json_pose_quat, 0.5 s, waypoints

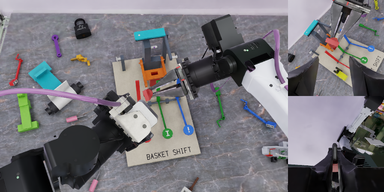R 276 -6 310, -16 90 -41, -81 -36 -46, 7. L 226 29 343, 76 -61 -23, -65 -68 -35, 51. Camera 5 6 868, 42 1 -91, 0 -100 -1
{"right": {"position": [0.276, -0.006, 0.310], "rotation": [0.445, -0.762, 0.350, 0.313], "gripper": 0.007}, "left": {"position": [0.226, 0.029, 0.343], "rotation": [0.096, 0.682, -0.388, 0.612], "gripper": 0.051}}

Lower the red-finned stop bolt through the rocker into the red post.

{"right": {"position": [0.276, -0.006, 0.309], "rotation": [0.444, -0.763, 0.351, 0.312], "gripper": 0.000}, "left": {"position": [0.238, 0.016, 0.355], "rotation": [0.110, 0.672, -0.391, 0.620], "gripper": 0.052}}
